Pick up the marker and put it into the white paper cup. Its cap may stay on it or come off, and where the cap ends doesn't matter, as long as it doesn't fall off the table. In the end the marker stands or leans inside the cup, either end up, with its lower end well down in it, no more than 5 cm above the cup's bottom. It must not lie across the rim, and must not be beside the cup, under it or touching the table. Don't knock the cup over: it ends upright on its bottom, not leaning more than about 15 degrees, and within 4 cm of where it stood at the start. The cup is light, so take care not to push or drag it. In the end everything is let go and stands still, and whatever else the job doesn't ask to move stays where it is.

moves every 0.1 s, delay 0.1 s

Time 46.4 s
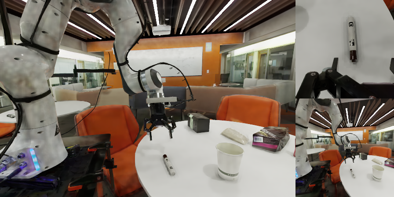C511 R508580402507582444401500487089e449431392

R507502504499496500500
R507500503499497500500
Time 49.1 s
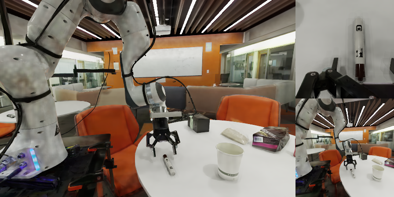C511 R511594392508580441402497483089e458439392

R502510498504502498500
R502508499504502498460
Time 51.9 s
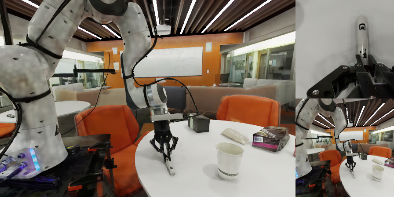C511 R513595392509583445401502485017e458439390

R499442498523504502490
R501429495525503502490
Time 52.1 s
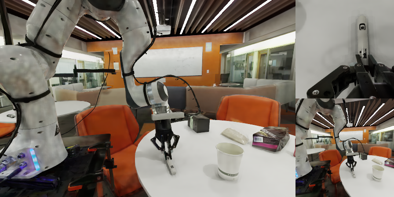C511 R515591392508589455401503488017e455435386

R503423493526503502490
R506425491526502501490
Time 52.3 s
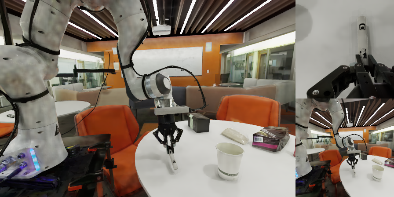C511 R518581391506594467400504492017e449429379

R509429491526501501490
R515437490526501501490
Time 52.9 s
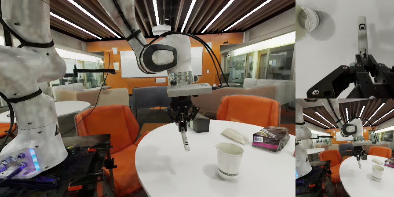C511 R529557384506600503400506502017e435419369

R539470495525499502490
R534478501522498502490
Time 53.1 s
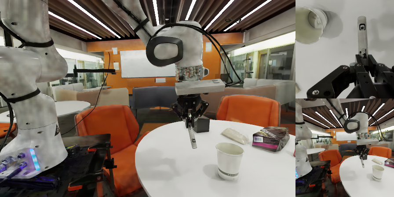C511 R534552380507599514400506505017e435419366

R537485504522498502490
R540488504524498502490
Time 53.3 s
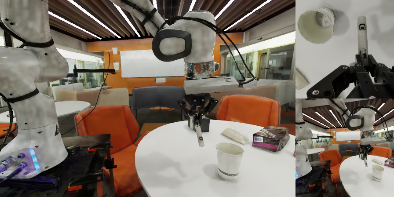C511 R540549377507597523400506507017e436420363

R538490506523498502490
R541491504523498501490
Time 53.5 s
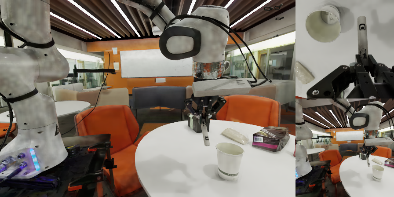C511 R545547375507595531400505509017e440422360

R540492504523498501490
R538491506522498501490
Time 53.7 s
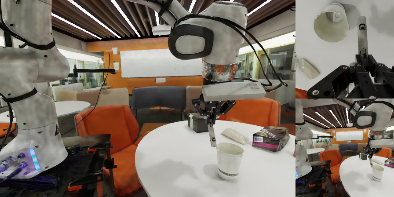C511 R551547373507591540401503511017e444426355

R532491509519497500490
R528492511517497499490
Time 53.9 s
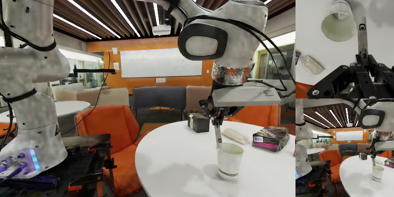C511 R556547371507588547401502513017e448430352

R524491513515496499490
R520490514514496499490
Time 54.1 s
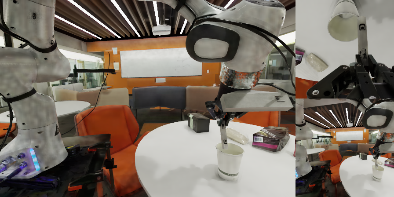C511 R558547370508586550401501513017e450432350

R517490514513496499490
R515489514512496499490
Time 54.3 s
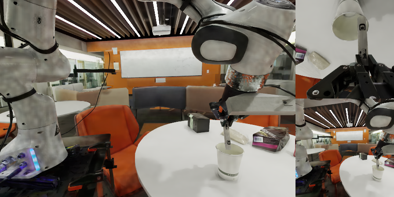C511 R561548369508585553401501514017e452434348

R513489514512496499490
R513489514512496499490
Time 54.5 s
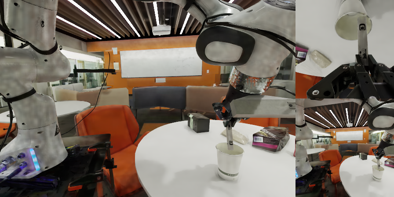C511 R563548369508583555401500514017e453436347

R512489514511496498490
R510489514510496498490
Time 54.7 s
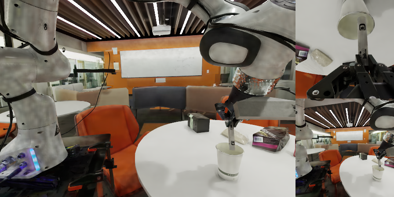C511 R564548368508582557401499514017e454438346

R507489516509496498490
R504488517508495498490
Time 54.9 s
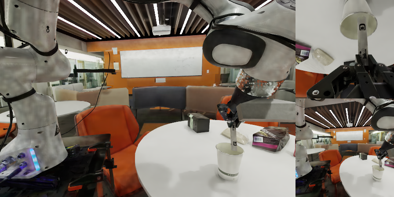C511 R566548368508581558401499515017e455439345

R502488517508495498490
R501488517507495498490
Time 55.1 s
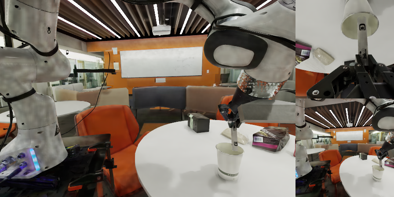C511 R566548368508580559401499515017e455439344

R501488517507496499490
R501490513505496499490
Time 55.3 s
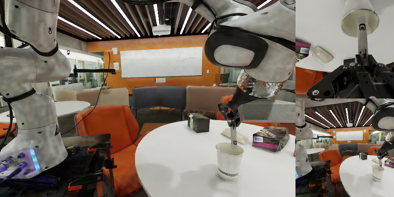C511 R566547369508579561401500513017e456439344

R501494508503498499490
R500498504
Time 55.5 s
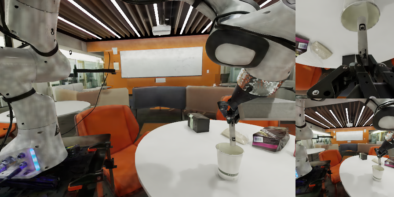C511 R566545372507577563401500512017e456440344

hold
hold
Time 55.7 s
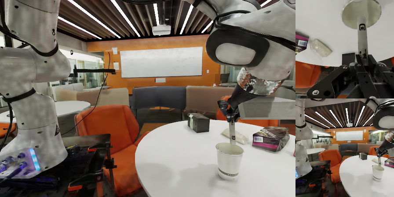C511 R566545372507577564401500511017e456440344

hold
hold
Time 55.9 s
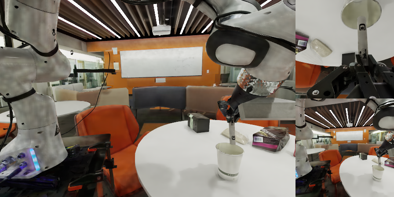C511 R566545372507577564401500511017e456440344

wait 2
R499515500
R498530501
R498532501
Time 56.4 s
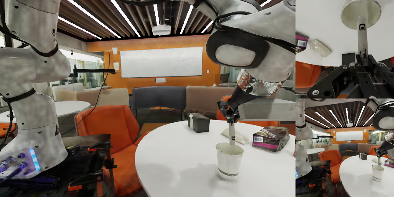C511 R566547373507576564401500511017e456441344

R499540500
R501541499
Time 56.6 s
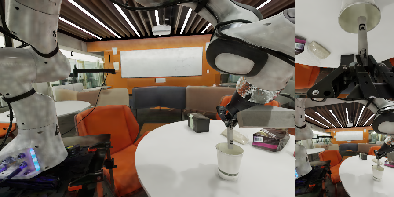C511 R565552373506576565401499510017e458443343

R502539498
R502535498
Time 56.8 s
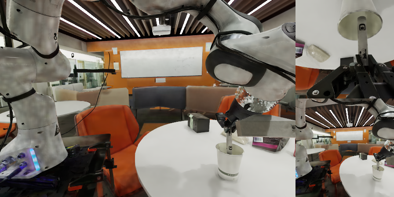C511 R565556373506575565401499510017e459445342

R503527498
R503522498497500499490
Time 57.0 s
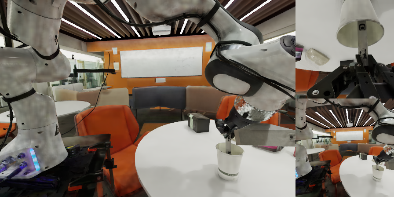C511 R565562373506575566401498511017e461447341

R504518498497500499490
R505517497497500498490
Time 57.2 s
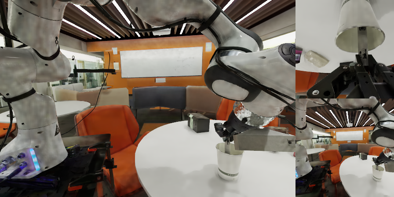C511 R564563373506575566401498511017e461448341

R506516497497500498490
R506516497497501498490
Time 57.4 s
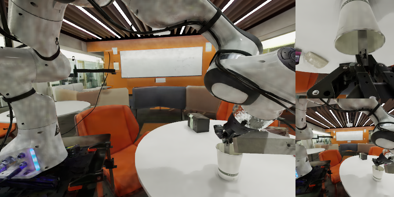C511 R564565373506575566401498510017e462449340

R506516497497501499490
R506516497497501499490
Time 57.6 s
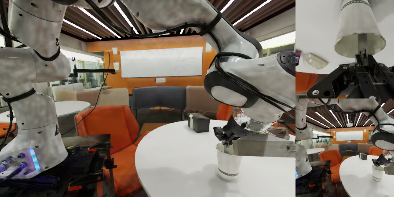C511 R564567373506575566401498510017e462450340

R507514497496500499490
R507511496496500498490
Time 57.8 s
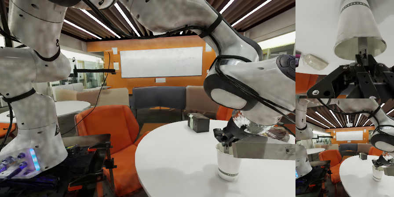C511 R564568373506574566401498511017e462451340

R507509496496500498490
R506507496496500498490
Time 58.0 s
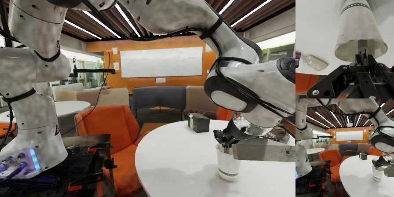C511 R564569373506574566401498511017e463451340

R506506497496500499490
R505506497496500499490
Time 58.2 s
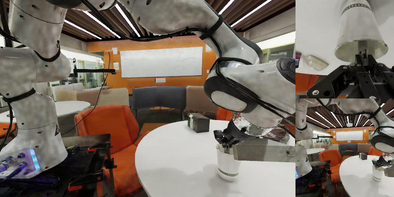C511 R564569373506574566401499510017e463451339

R505506497496500499490
R504506497496500499490
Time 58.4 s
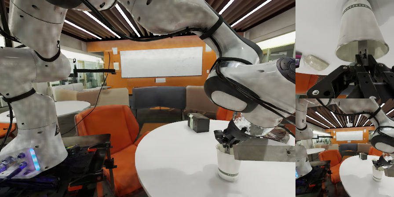C511 R565569373507575566401499511017e463452340

R502506497497500500490
R501504497
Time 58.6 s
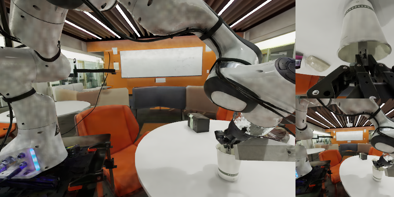C511 R566570373507576565401500511017e463452340

R500502498
R499501498
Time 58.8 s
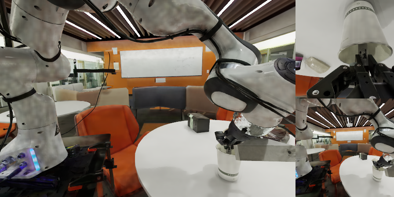C511 R566570373507576564401500511017e464452341

hold
hold
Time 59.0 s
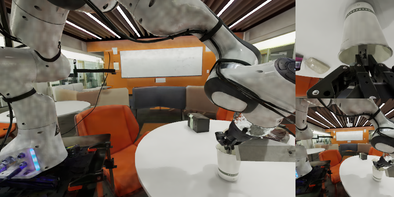C511 R566570372507577564401500510017e464452341

hold
hold
R499499500500501500515
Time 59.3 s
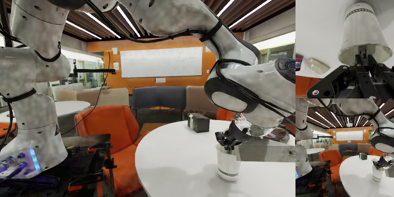C511 R566570372507577564401500510017e464452341

R499498500500501500515
R499489495500501500515
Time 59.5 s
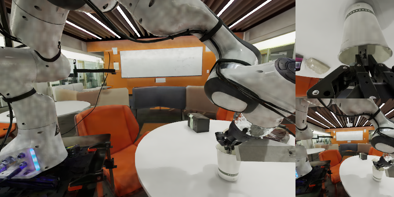C511 R566571372507577564401500511026e464452341

R498480490500500501506
R497462482
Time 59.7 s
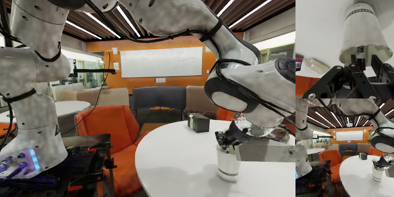C511 R566570372507577564401501511032e463452341

R494445476
R491432474501499501540
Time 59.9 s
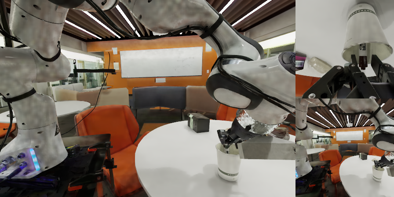C511 R567565369508577563401501511032e462450340

R488427474501499501540
R487445483501499502540
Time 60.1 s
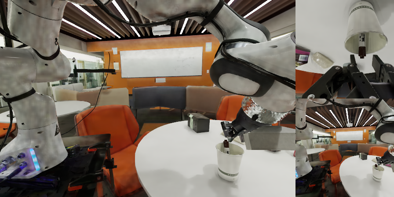C511 R568558365509577563401502512041e460447340

R487467492501499502540
R489486500501499502533
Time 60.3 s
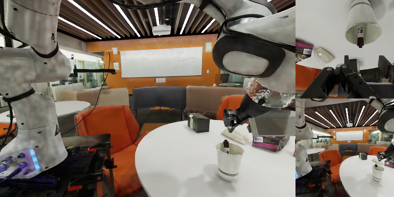C511 R567549362509577563401502512060e457443340

R489497503501499502523
R489499504501499503514
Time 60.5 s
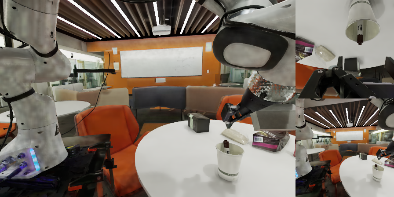C511 R567547361509577563401502512085e456442341

R490498504
R492497503
